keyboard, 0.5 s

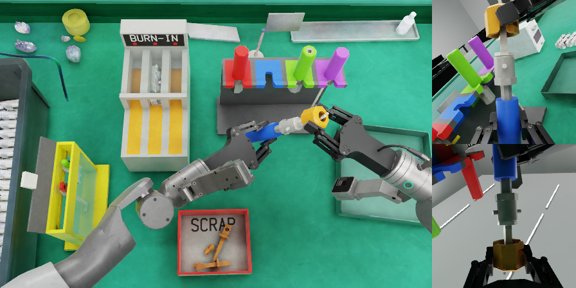R 181 553 271, -84 -13 52, -50 -19 -85, 36. L 112 650 289, 82 2 58, 50 47 -73, 26. Camera 838, 2 93 38, 100 -2 0

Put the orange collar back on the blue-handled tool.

R> a8 f10 w1 x36 L> x26
